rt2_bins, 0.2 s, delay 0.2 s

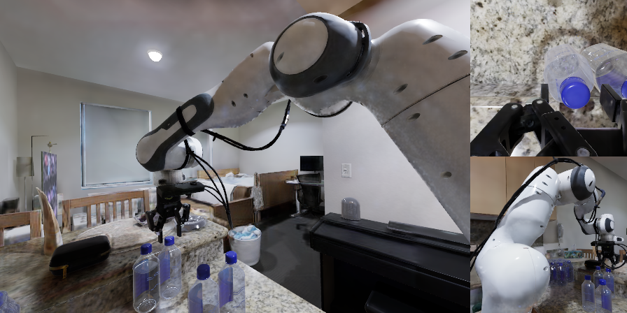R 670 73 183, -3 0 -100, 4 100 0, 56. Camera 109 326 435, 71 -70 1, -70 -71 -2

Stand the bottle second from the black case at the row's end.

0 128 128 128 129 127 128 165
